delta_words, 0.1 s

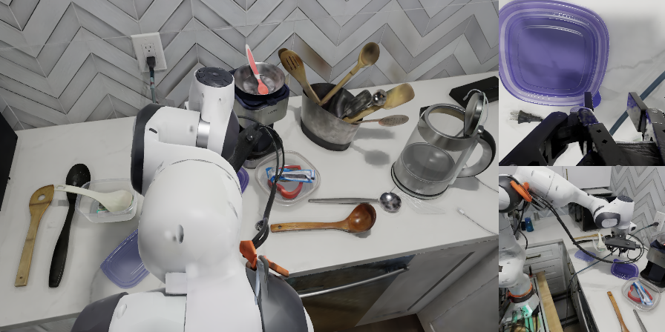R -119 745 557, -17 98 7, -44 -1 -90, 39. Camera 865, 0 78 62, 100 0 0

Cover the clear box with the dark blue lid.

R down 19 near 7 tipaway 0
